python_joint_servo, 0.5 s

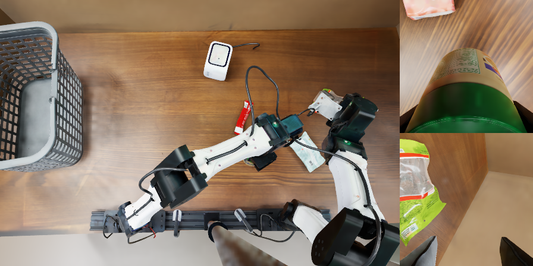R joints -22 72 37 5 13 -89, 342 -433 183, 70 -53 -47, 43 -21 88, 56. L joints -63 128 111 -72 0 -3, 204 -140 88, 1 -3 -100, -87 -50 1, 67. Camera 26 33 893, 30 0 -95, -1 -100 0
right.servo_j([-0.390, 1.252, 0.654, 0.094, 0.225, -1.549])
right.gripper.move(0.056)
left.servo_j([-1.092, 2.231, 1.934, -1.257, 0.003, -0.049])
left.gripper.move(0.067)

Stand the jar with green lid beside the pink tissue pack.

left.servo_j([-1.099, 2.269, 1.870, -1.208, 0.004, -0.027])
left.gripper.move(0.062)
